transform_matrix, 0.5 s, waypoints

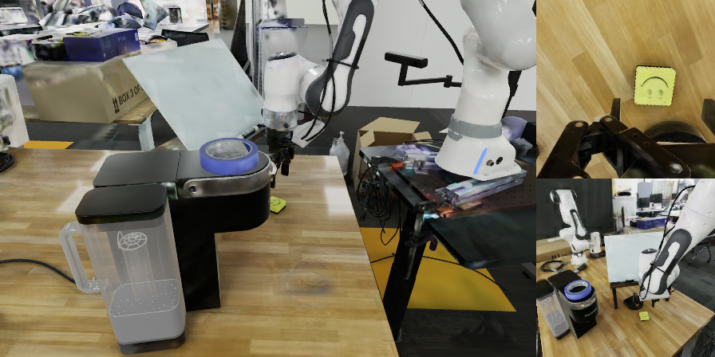R 526 -60 96, 0 0 -100, 63 77 0, 78. Camera 703 781 590, -15 -86 -49, -99 17 1
matrix: -0.774 0.633 0.005 0.526 0.633 0.774 -0.003 -0.060 -0.006 0.001 -1.000 0.096; gripper: 0.078

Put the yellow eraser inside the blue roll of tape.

matrix: -0.740 0.673 0.007 0.533 0.673 0.739 0.015 -0.059 0.005 0.015 -1.000 0.022
